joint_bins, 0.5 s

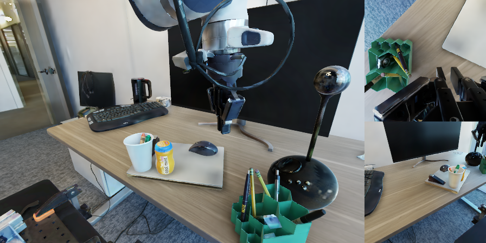R joints -5 22 -9 -109 0 133 25, 613 -151 210, 2 -4 -100, 62 79 -2, 17. Camera 258 -328 383, 70 61 -37, 64 -77 -3

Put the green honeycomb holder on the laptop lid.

114 134 123 134 133 128 114 49
